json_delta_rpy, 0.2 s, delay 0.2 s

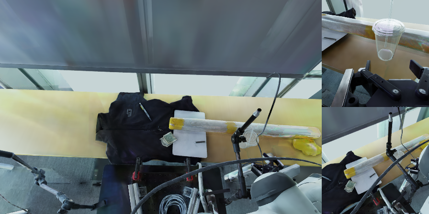R 412 -490 75, 84 36 -42, 39 -92 -1, 87. Camera 145 13 1029, 50 3 -87, 6 -100 0

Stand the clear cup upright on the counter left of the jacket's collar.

{"arm": {"position": {"x": 0.1, "y": 0.1, "z": 0.4}, "rotation": {"roll": 0.0, "pitch": -0.2, "yaw": -0.1}}}
